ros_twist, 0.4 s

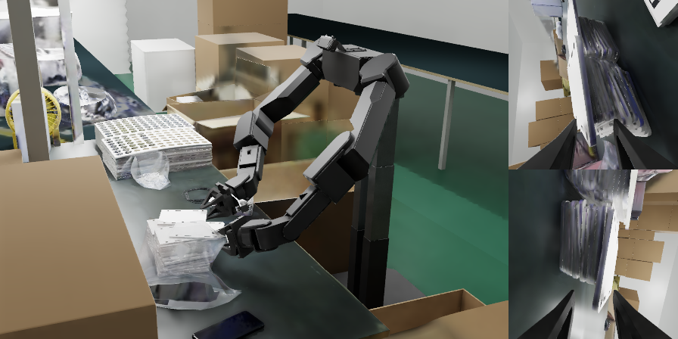R 551 89 70, 91 27 -30, 29 9 95, 39. L 576 310 85, 57 -76 -32, -19 25 -95, 37. Camera 1004 1740 836, -33 -88 -34, -94 35 0

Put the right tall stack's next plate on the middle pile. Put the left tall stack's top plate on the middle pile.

right_twist: {linear: {x: 0.000, y: 0.000, z: 0.000}, angular: {x: 0.00, y: 0.00, z: 0.00}}
right_gripper: {position: 0.040}
left_twist: {linear: {x: 0.003, y: 0.000, z: 0.001}, angular: {x: 0.00, y: -0.01, z: -0.01}}
left_gripper: {position: 0.038}
